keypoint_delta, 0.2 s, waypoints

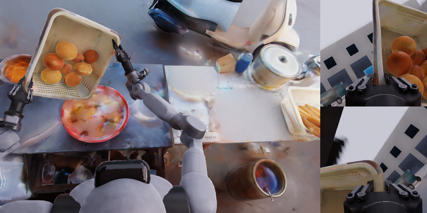R -117 771 807, -53 -37 77, 45 65 62, 24. L -466 794 551, 7 -15 99, 87 50 1, 24. Camera 1096, 14 86 49, 99 -16 0

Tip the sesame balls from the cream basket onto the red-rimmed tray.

R503515501517514519495484488 L502487504482493500524516502
